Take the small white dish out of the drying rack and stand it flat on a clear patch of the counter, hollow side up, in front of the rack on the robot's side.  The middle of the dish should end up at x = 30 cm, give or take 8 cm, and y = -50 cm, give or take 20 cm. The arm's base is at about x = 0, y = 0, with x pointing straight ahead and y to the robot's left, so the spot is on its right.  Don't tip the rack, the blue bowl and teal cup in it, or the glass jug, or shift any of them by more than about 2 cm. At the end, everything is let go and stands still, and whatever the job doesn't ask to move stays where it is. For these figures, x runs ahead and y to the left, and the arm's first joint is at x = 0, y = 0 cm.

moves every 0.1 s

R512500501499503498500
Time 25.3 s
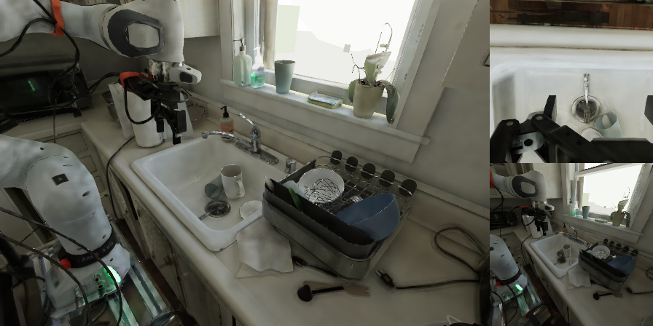C533 R448582405488599495430495571084e372508324

R525500503498506497500
R549501505495512494493
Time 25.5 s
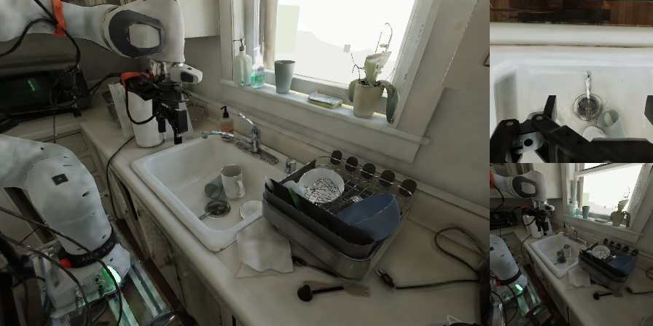C533 R450582405490599495432497573083e372507325

R570501507493518491493
R586500509491521490489
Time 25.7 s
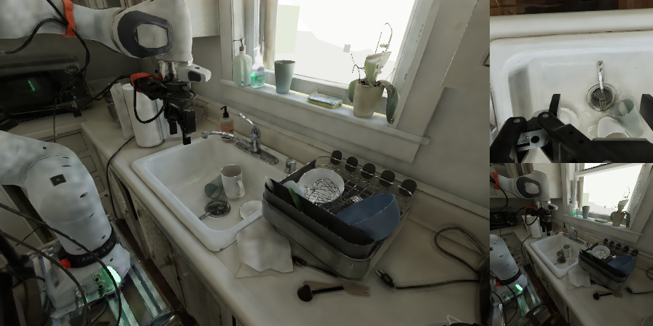C533 R459582405495600494438502579076e375505330

R595500512489523490495
R598500514488524490491
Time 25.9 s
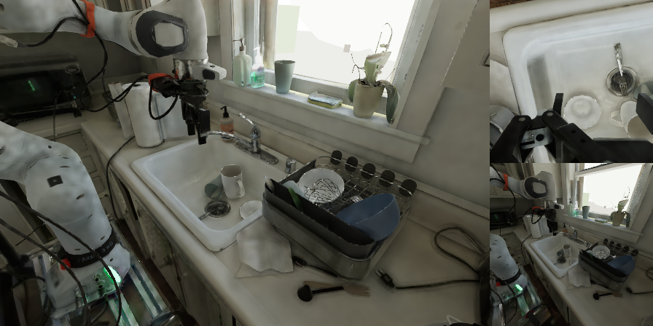C533 R472582406499599490448508585071e381501337

R600500516488524490495
R600501516489525489489
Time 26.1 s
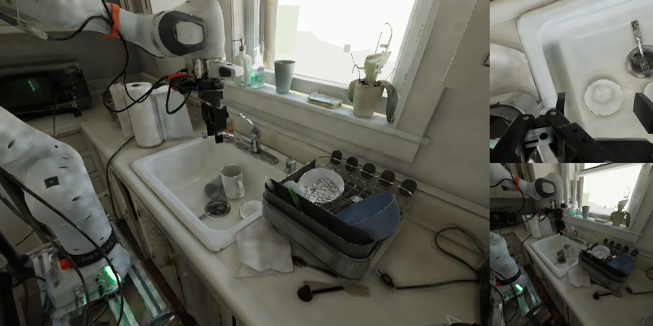C533 R485582408503599485459515590066e389498346

R601501516489525489494
R601500516489525489490
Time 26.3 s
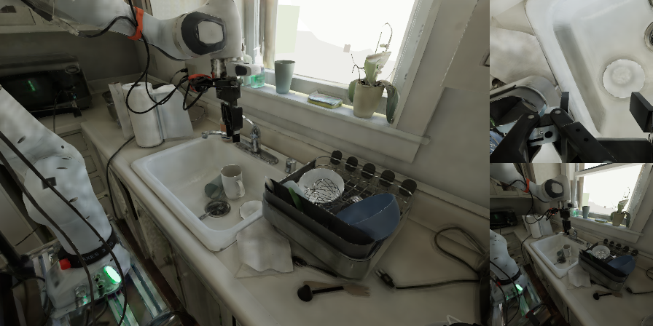C533 R499583409507598479472522593060e398496353

R601500517489524489495
R601502517490524489491
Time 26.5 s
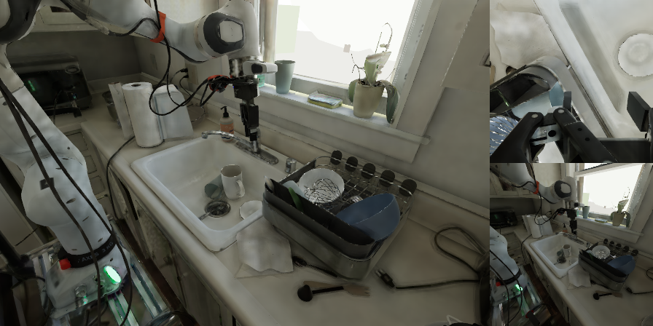C533 R512583410511596473484528595055e409497360

R601504517490524489495
R599510516490523490494
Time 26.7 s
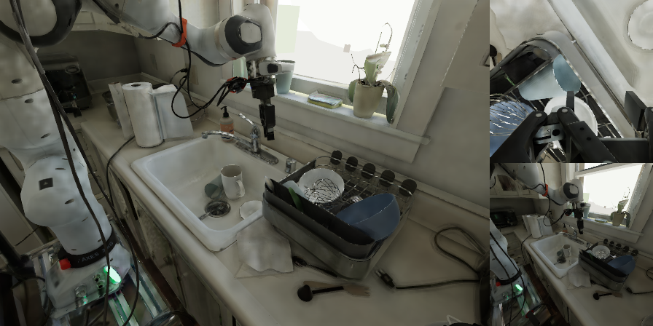C533 R526584413514594469497532595050e419499367

R597515514490523491500
R590523513491521493500
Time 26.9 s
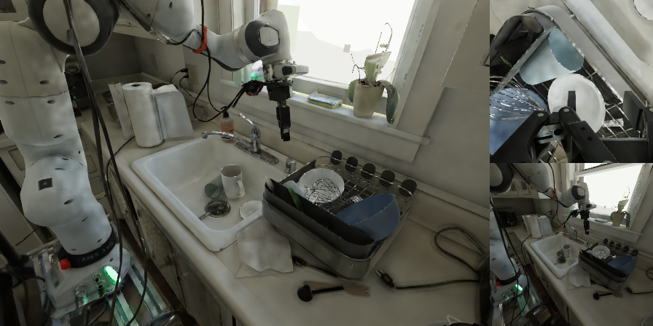C533 R539587415515592464508536593048e430504373

R585528512492518494500
R570526510494514495500
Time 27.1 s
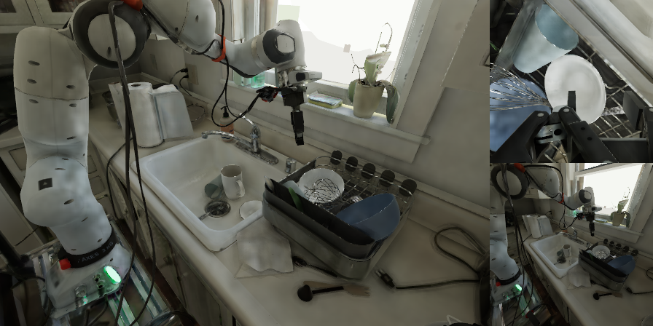C533 R550592416515590460516538591048e440510379

R555522508495511496500
R535510506496508498500
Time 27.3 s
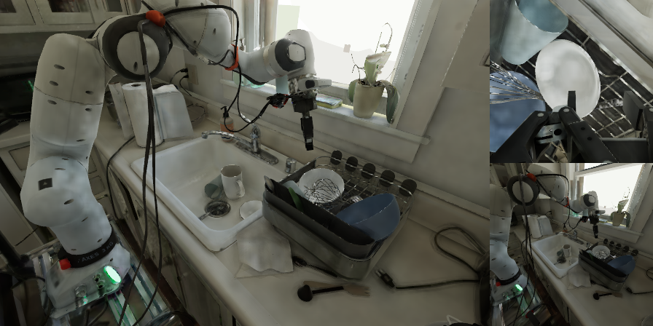C533 R558596417515590458521539590048e447516382

R520500504497505499500
R511494502497504499500
